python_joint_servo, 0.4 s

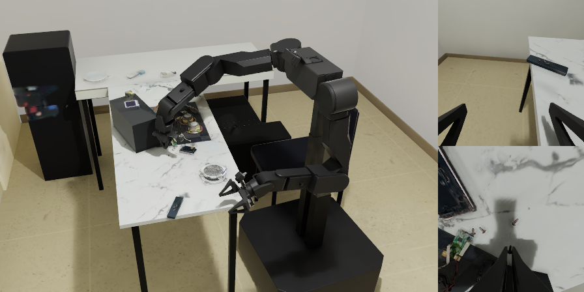R joints -76 22 101 -46 21 69 -16, 568 -263 43, 4 -8 -100, 84 54 -1, 6. L joints -3 -4 2 104 6 -1 -32, 449 233 75, 94 0 -35, 1 -100 2, 99. Camera 905 1429 1213, -28 -78 -56, -94 34 0
right.servo_j([-1.331, 0.391, 1.758, -0.803, 0.366, 1.201, -0.281])
right.gripper.move(0.006)
left.servo_j([-0.055, -0.073, 0.032, 1.816, 0.105, -0.011, -0.550])
left.gripper.move(0.099)

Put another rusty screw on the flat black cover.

right.servo_j([-1.290, 0.339, 1.464, -0.720, 0.074, 1.303, 0.110])
right.gripper.move(0.000)
left.servo_j([-0.058, -0.077, 0.035, 1.815, 0.110, -0.013, -0.546])
